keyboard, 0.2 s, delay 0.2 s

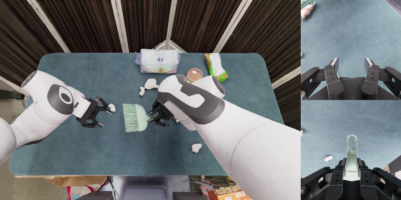R 13 695 203, -61 79 -8, 17 3 -98, 20. L -200 711 200, 48 87 -12, -50 16 -85, 52. Camera 833, 1 93 38, 100 -1 0

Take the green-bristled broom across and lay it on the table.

R> a9 r13 k2 e2 j12 x20 L> d13 r10 s2 k4 q5 l11
